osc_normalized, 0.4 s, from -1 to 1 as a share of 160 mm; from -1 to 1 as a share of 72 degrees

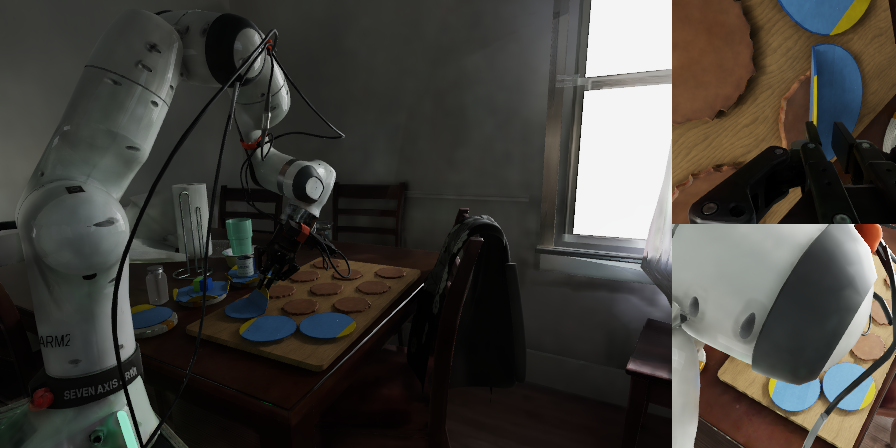R 430 206 72, -54 14 -83, -80 22 55, 18. Camera -123 -622 437, 69 69 -21, 70 -71 -4

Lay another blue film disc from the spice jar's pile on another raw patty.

[0.003, 0.001, 0.000, 0.000, 0.000, 0.000, 0.60]
